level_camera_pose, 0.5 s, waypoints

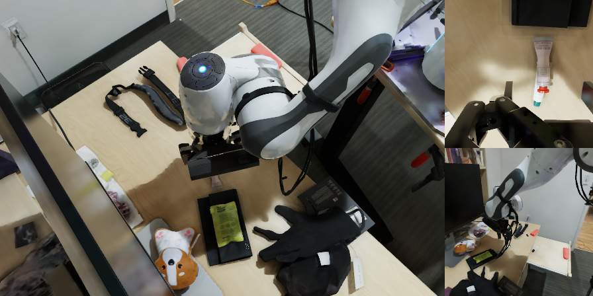R -25 755 345, 2 100 1, -97 2 -24, 75. Camera 832, 0 89 45, 100 0 0
R494689336502600501403502476075

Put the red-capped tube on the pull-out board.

R492689337501600500403501474075
